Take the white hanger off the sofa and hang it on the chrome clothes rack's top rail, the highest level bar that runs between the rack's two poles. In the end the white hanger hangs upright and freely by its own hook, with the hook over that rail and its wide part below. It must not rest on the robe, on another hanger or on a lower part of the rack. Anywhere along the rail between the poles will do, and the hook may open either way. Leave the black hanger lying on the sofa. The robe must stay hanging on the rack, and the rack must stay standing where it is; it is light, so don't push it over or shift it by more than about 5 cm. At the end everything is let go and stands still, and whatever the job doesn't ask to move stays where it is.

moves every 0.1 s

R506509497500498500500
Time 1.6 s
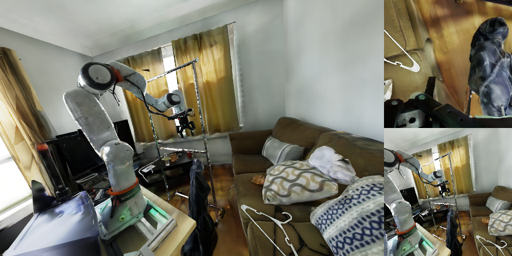C512 R483563458508597475412519544084e403460388

R513519494501497500500
R526537488501493499494
R538551483502490498494
R547562478501487498492
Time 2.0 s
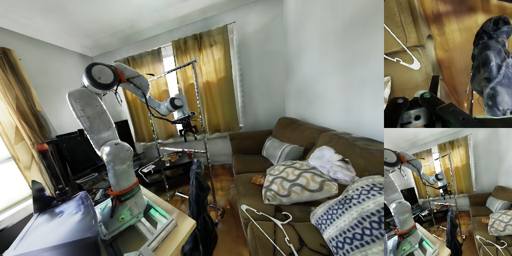C512 R489573455510597477410519540077e407460391

R552567476501485498500
R554569475502484498493
R555568476502484498500
R555567476502484498493
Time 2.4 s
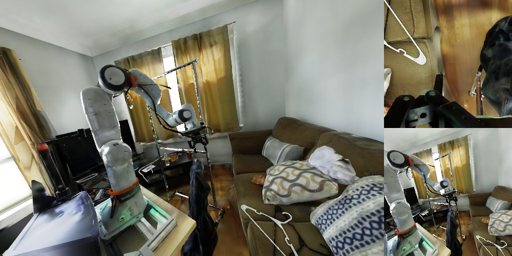C512 R504593448514597480406519527070e418463398

R556567477502484497500
R556567477502483497493
R558567478502483497500
R560566479501483497493
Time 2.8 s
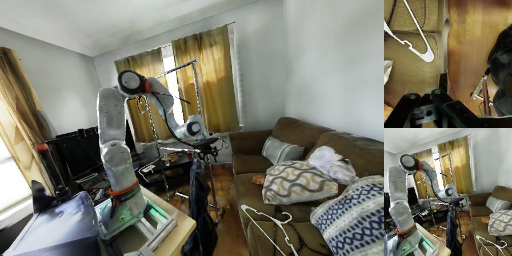C512 R518612440518597486403520514061e433470406

R563567479501483497500
R563568480501483497493
R563570481502483497500
R562572482502484497493
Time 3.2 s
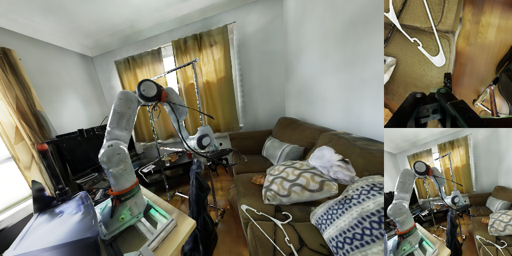C512 R533631432522597489402522500053e450483411

R561573484503484497500
R560574485503484497493
R559575486503484497495
R558577487503485497492
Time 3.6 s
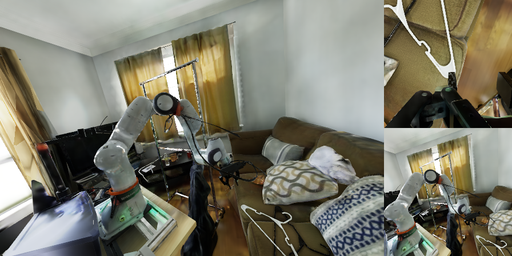C512 R547652425524597494404523486044e467501408

R557578489504486497495
R555580490504487497493
R553582491504488496500
R548579493504490496491
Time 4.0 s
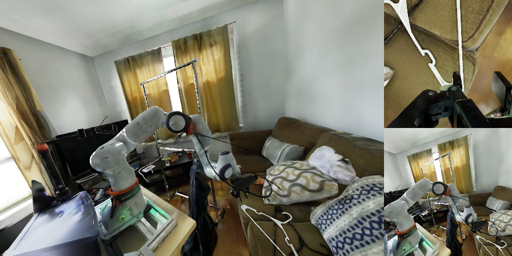C512 R559674420524597498406523476036e478523401

R544576495504491496500
R536564498503493496495
R531552499502494496500
R524532500501496497500
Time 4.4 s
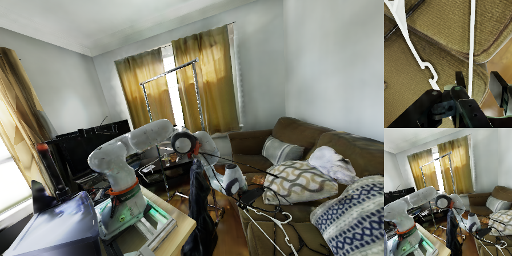C512 R566692419526597501408525471030e481544396

R518517502501497498500
R514506502
R511501501
R508499500
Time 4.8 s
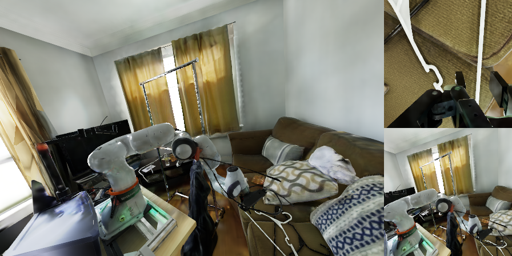C512 R569695419527596502408527471030e481550395

R505500499
R503501499
R501502499
hold
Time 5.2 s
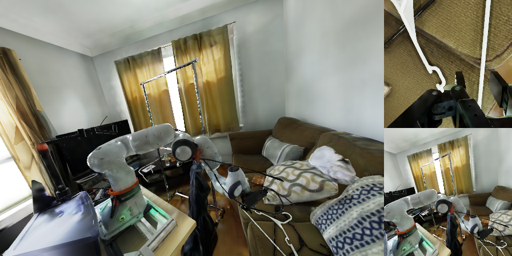C512 R570695419527596503409527470030e481550394

hold
hold
hold
hold
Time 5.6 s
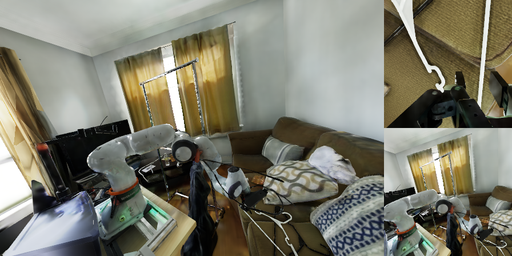C512 R570696419527596503409527470030e481552394

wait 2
R500509499
R500520498500500501500
R500530497
R501538497502500501500
R502538498
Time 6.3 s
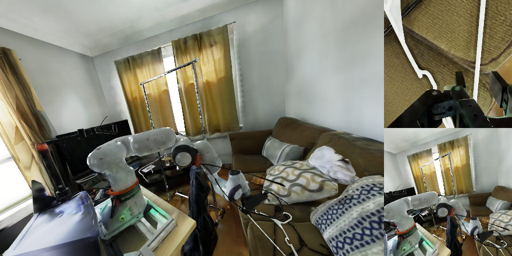C512 R568703418525597502408525469030e480558393

R504536498
R506529499
R507523501
R507518502
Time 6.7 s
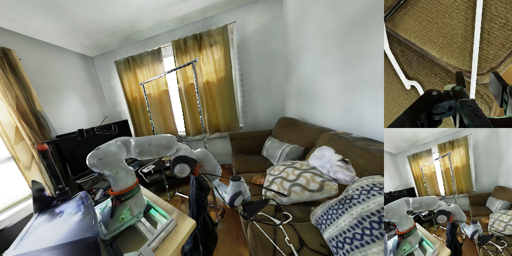C512 R568711418525597503408525469030e477568392

R506514502
R505512502
R504511501
R503511501
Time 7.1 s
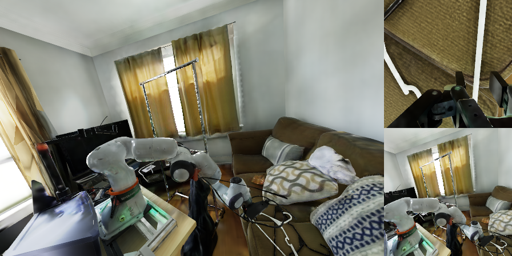C512 R569714418525597503408525469030e475573392

R502510502
R501507502501501499469
R499507502501501500469
R497507502501501500472
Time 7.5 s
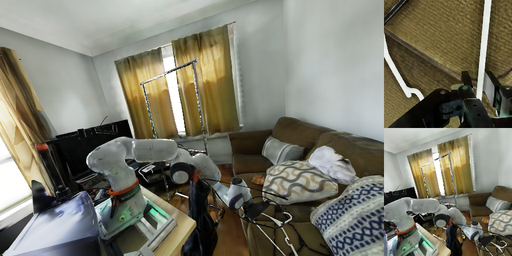C512 R570715417526596503408526469013e474575392

R497506502501501500482
R498504503501501500491
R498503503501500500494
R498498503500500500494
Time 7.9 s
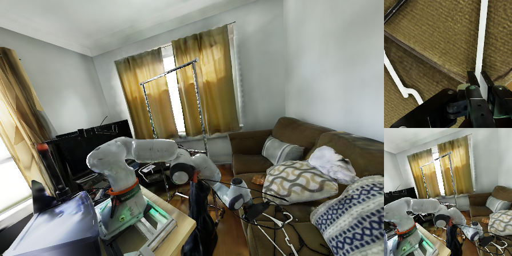C512 R570715417526597504408526470006e474575392

R498493503500500500494e505486507
R497480502
R496467502
R492449500
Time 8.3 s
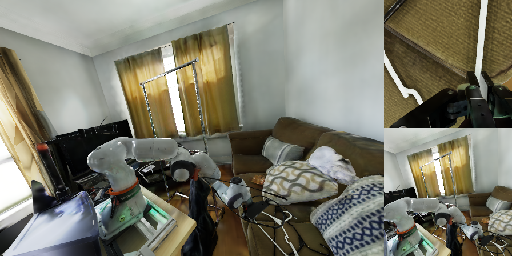C512 R571713419527596505409527469006e475571394

R489435496
R483427492
R477424490499502502494
R472433489499503503494
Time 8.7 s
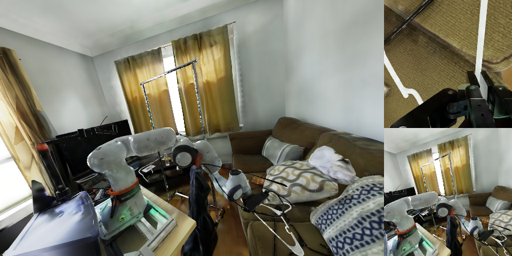C512 R572697420528596505410528468006e480555394

R469442489499503503494
R472458490500503502494
R476471491
R481480493
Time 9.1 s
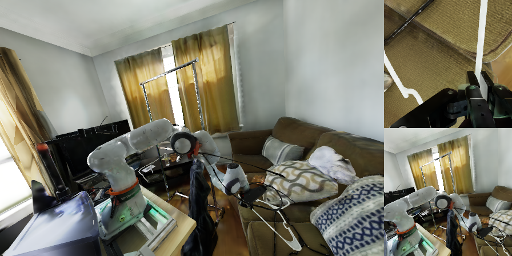C512 R568688419526596504409526468006e481542394

R485485494
R489486495
R492486495
R492487495
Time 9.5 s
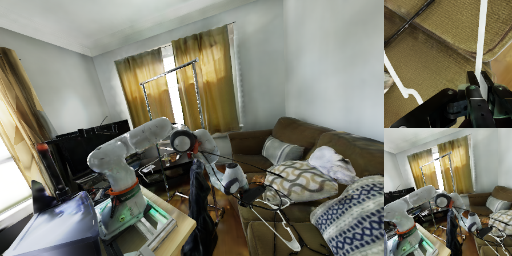C512 R567686418527596505409528470006e481539394

R490492497
R488498498
R489503500
R493505500
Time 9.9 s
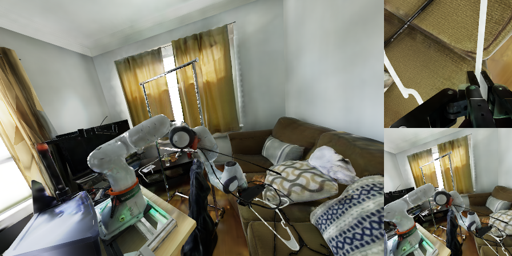C512 R564684417526596504408526471006e481536394

R498505500
R502503500
R504502500
R504502501
R504502501
R504502501
R504502501
R504502501
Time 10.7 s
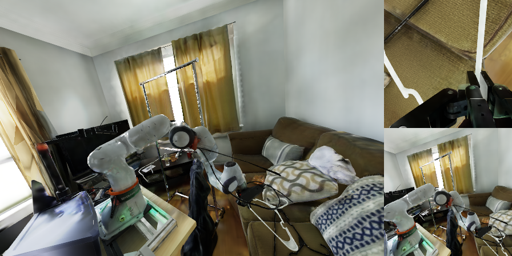C512 R564684417526596504408526470006e481536394

R503502500
R502503500
R501503500
R500503500
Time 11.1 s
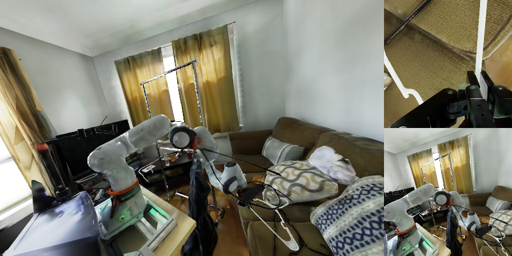C512 R564684417526596504408526470006e481536394

R500502500
hold
hold
hold
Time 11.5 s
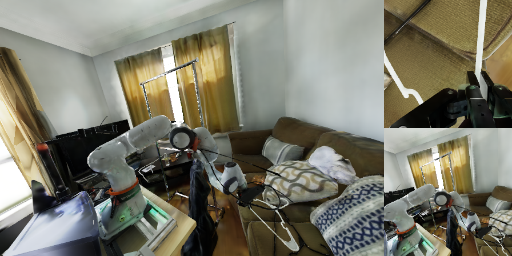C512 R565685417527596504408527470006e481536395

hold
R494490505498499502494
R488480509496500504494
R477461518493500506494
R465442523490501509494
R453426525488502510494
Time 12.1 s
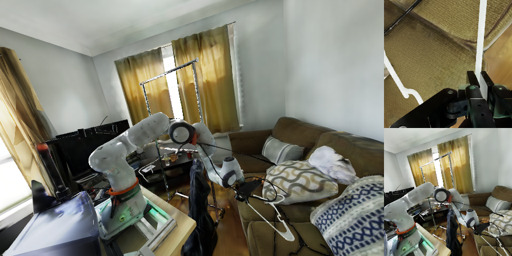C512 R562678424524597500408523468006e479529400

R445415524487503510494
R438411520487504508494
R434411516487504506494
R432412513488505504494
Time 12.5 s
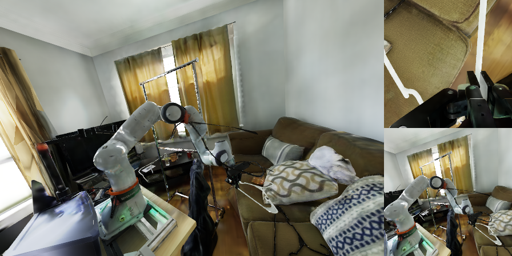C512 R551656435519598489407515466006e469508412

R431413512489505503494
R432414511490505500494
R433414510491506499494
R433415510491506496494
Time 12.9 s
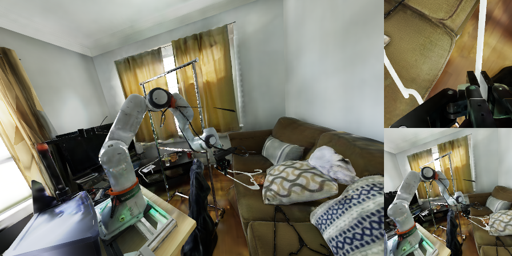C512 R537634443521596479406513468006e453489417

R433415510492506495494
R434415510493506493494
R435416510494506492494
R437417509495505490494
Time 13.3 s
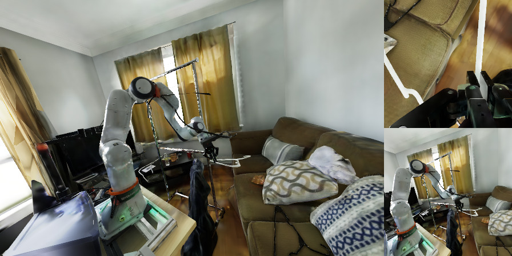C512 R523610451528592472407519470006e435474414

R438418509495505488494
R440419510496505487494
R441419511497505485494
R443420512498505484494
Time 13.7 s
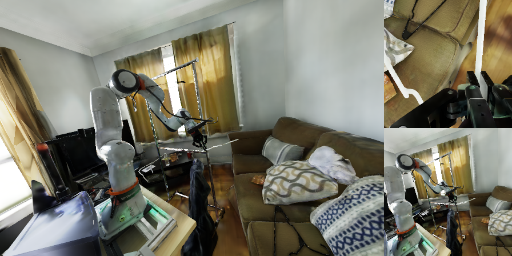C512 R509587458540585467409531472006e419465405

R444421512498505482494
R447421513498505481494
R449422514498504480494
R453423516499504478494
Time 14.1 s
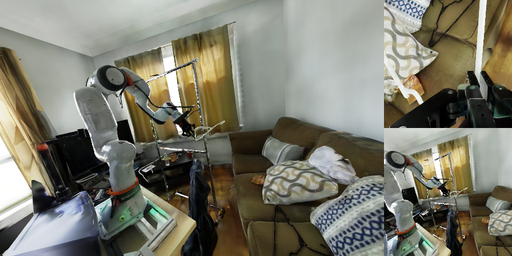C512 R496564466555575465417549474006e407461396

R457423518499504477494
R462422522500504476494
R465423526500503475494
R468423530501503475494
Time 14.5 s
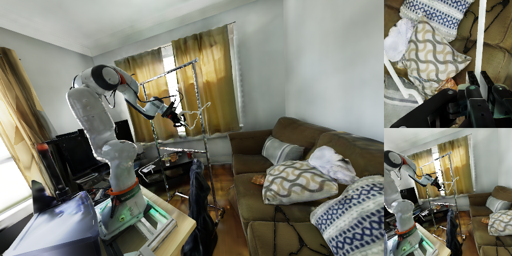C512 R484540476572559464431568475006e400460392

R471425533501503474494
R474426537502503474494
R478429542502503473494
R482432547502503473494
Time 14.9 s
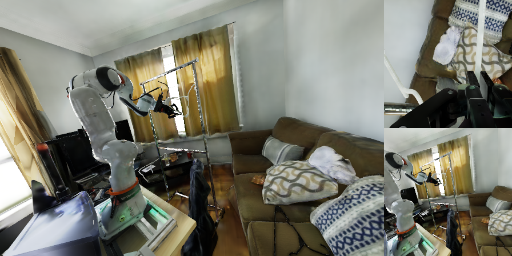C512 R476516487587537467454586477006e398461396

R485435552503502474494
R490438556503502474494
R493440559504502475494
R497443562505502476494
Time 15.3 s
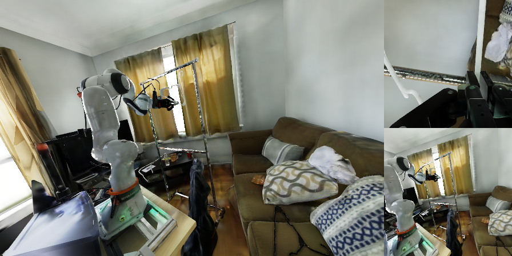C512 R474494504595511470483597481006e401463408

R500445564505501477494
R505449567506501478494
R508451568506500479494
R511458565506500481494
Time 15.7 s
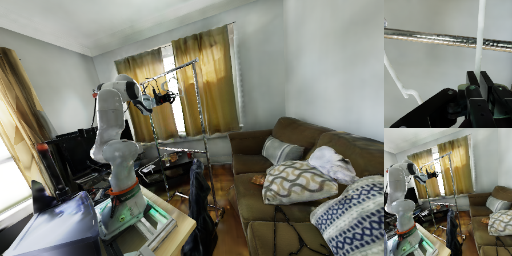C512 R475476525596487474510599487006e406470424

R513463562505501484494
R512472550504502488494
R509478540503502492494
R504488524501503496494
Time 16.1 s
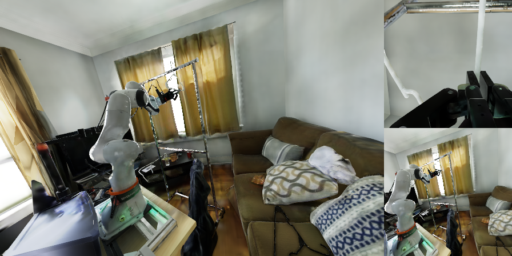C512 R480467540593474475525597494006e409479437

R500494513
R497497506499503501494
R496497501498502502494
R495497499498502502494
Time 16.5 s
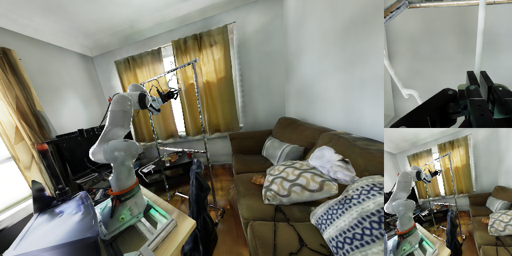C512 R480467542593473475526596495006e410483441

R496498499497502502494
R496500498498502502494
R498502498
R499503498
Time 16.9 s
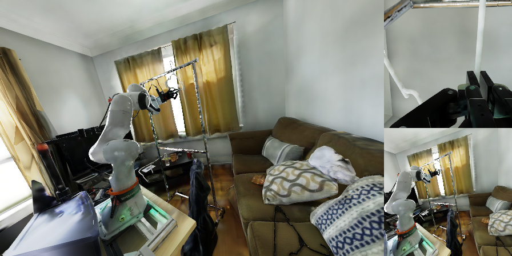C512 R479465542593473474526596493006e409483441

R500503499
R501503499
R501502499
R501502499
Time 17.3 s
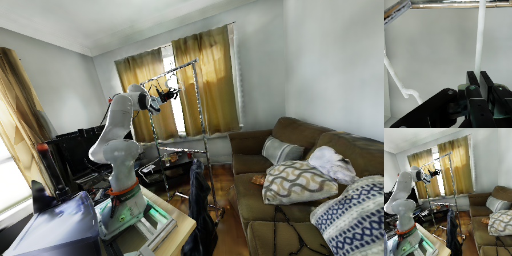C512 R479466542593474474525597492006e409483441

hold
hold
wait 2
R509498500500501499494
R519497499
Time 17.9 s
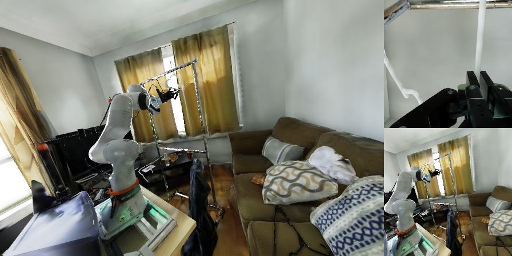C512 R480466542593474473524597492006e409483442

R525496505
R529496513
R527498519
R525499521
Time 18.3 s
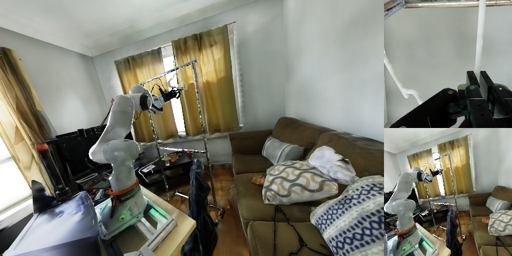C512 R487466543592475471524597493006e411486444

R520500520499497499494
R516500518499497499494
R511502514498497498494
R508503511498498498494
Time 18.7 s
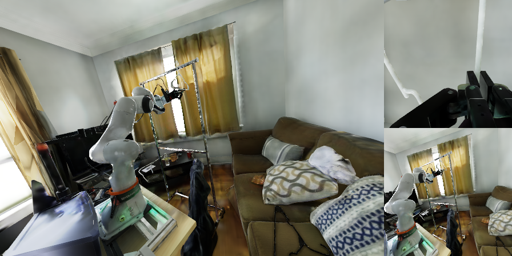C512 R490468545593476471523597493006e412489446

R506508510498498498494
R505513509498498498494
R504515507499498497494
R504516505500498497494
